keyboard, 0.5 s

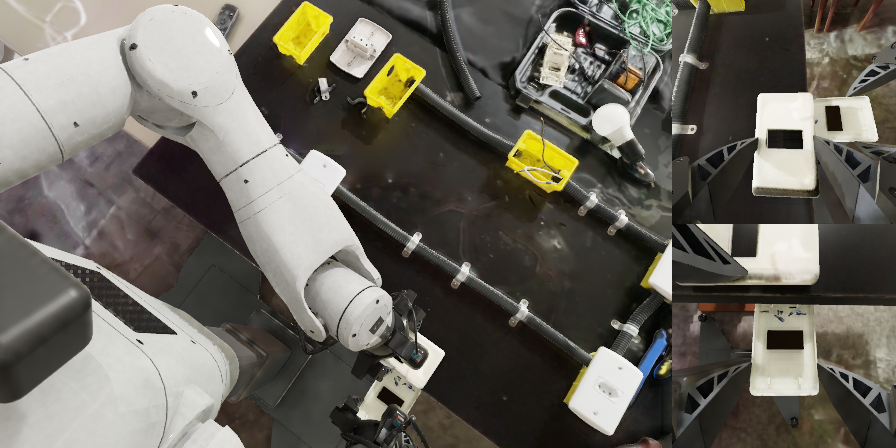R 69 843 -127, 20 93 29, 81 1 -58, 73. L 107 791 -9, 39 90 -21, -58 6 -81, 72. Camera 826, 0 97 24, 100 0 0

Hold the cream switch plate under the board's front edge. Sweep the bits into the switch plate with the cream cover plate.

R> a16 r7 s22 x17 L> a29 f1 w30 j1 x16
